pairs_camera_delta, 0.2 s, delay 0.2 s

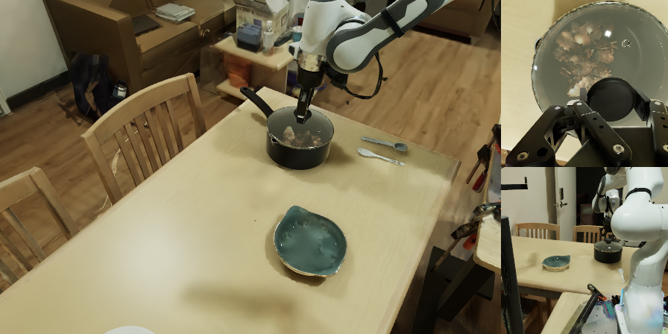R 156 -156 1117, -6 71 70, -30 66 -69, 55. Camera 800, 2 -72 -69

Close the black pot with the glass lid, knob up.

position x=-3 y=+5 z=+9 rotation rx=-0.7 ry=+1.8 rz=-2.0 grip=-40
